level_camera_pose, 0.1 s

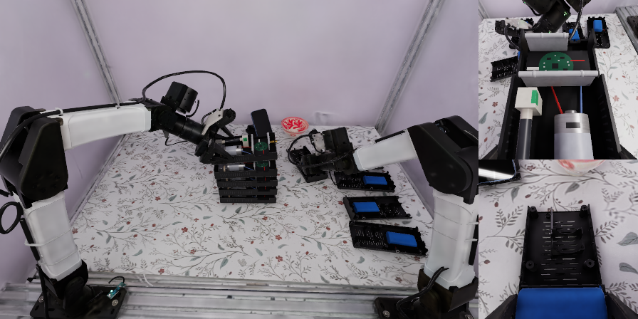R 253 601 649, -19 67 72, 97 1 25, 73. L -32 436 532, 86 51 0, -3 5 -100, 84. Camera 643, -1 67 74, 100 1 0
R563650412481567572597501525073 L492609383586551500497505400084

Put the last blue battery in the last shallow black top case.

R564653412481569570597500526057 L492615384584554498497501400071
